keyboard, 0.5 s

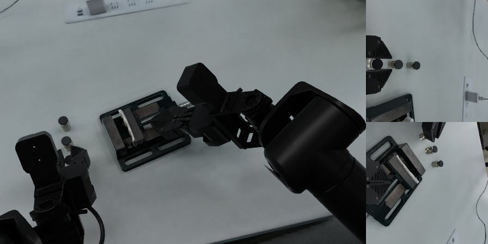R -46 734 384, -69 67 27, 36 0 93, 0. L -216 735 316, -24 69 68, 95 0 32, 18. Camera 780, 0 88 47, 100 0 0

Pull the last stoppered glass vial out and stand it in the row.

R> d2 r9 L> r2 z13
